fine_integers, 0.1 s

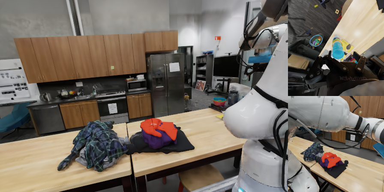R 303 -448 401, 11 -16 -98, 87 49 2, 88. Camera -208 434 566, 94 -23 -26, -26 -96 -9
30325,-44804,40100,15015,25509,-1211,8782

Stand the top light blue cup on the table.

30587,-47272,40212,15077,25412,-1614,8855
